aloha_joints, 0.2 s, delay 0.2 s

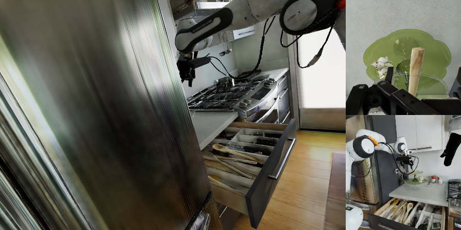R joints 15 16 -20 -81 7 117 -5, 738 -22 310, 34 -1 -94, 3 100 0, 84. Camera 85 684 473, 73 -62 -29, -69 -67 -29
[0.256, 0.285, -0.354, -1.406, 0.123, 2.046, -0.085, 0.99]

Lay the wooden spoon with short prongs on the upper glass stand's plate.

[0.255, 0.288, -0.354, -1.402, 0.122, 2.043, -0.081, 1.00]
